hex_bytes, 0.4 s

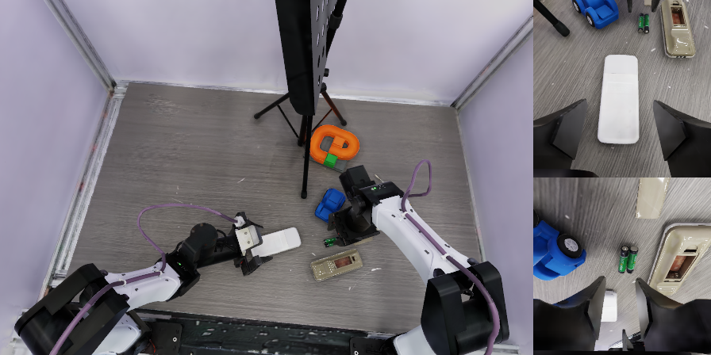R 188 848 203, 0 100 -1, 31 -1 -95, 36. L -2 830 178, 90 31 30, 32 -1 -95, 78. Camera 892, 1 92 40, 100 -1 0

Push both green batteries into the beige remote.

7EC7F18017FE7F280694E8018048057FF7F87FC164
